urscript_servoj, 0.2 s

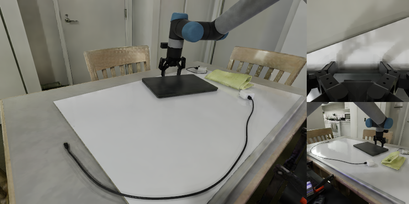R joints -200 -37 68 -126 -90 -1, 797 -142 19, 9 -3 -100, -32 -95 0, 85. Camera 193 511 307, 66 -59 -46, -64 -76 5
servoj([-3.4849, -0.6438, 1.1853, -2.2062, -1.5713, -0.0215])
rq_move(0)

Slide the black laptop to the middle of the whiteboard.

servoj([-3.4754, -0.6748, 1.2369, -2.2129, -1.5741, -0.0218])
